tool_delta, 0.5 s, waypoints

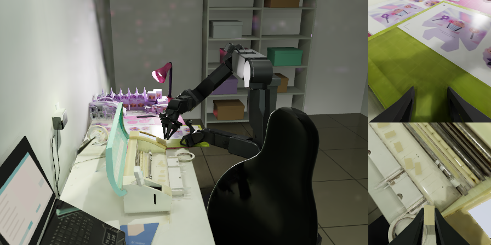R -88 677 1636, -28 84 -47, -84 2 54, 14. L 1 789 1842, -65 50 58, 67 2 74, 45. Camera 805, 0 34 94, 100 0 0

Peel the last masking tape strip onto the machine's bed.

R512488560498498499496 L488497500501496500500
